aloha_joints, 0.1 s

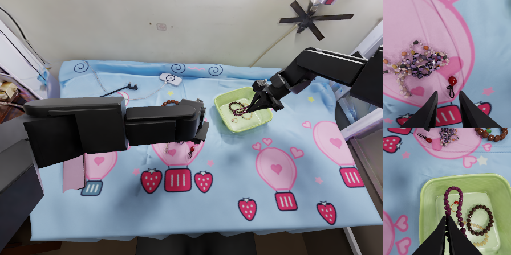R joints -63 33 87 -54 -8 66 -20, 574 -186 100, -16 60 -78, 97 25 0, 4. L joints 50 -15 -91 90 71 62 -69, 474 25 57, -2 0 -100, -27 -96 1, 29. Torso joints 60. Base. Camera 220 25 599, 49 0 -87, 0 -100 0
[0.866, -0.255, -1.588, 1.568, 1.234, 1.076, -1.197, 0.29, -1.105, 0.581, 1.518, -0.944, -0.145, 1.157, -0.351, 0.04, 0.060, 0.000, 0.000, 0.000]

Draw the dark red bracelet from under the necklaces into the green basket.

[0.866, -0.255, -1.596, 1.582, 1.227, 1.085, -1.193, 0.30, -1.113, 0.570, 1.531, -0.914, -0.121, 1.162, -0.389, 0.00, 0.060, 0.000, 0.000, 0.000]
